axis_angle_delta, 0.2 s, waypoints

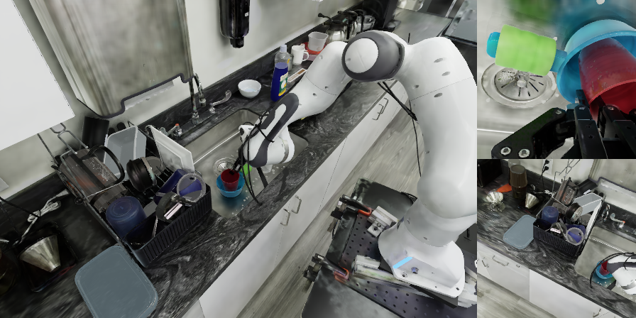R 638 -60 -61, 41 18 -89, -20 97 10, 6. Camera 219 557 784, 37 -59 -72, -84 -54 0

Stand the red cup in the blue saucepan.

position: 0.0 0.0 0.0; gripper: 2.6
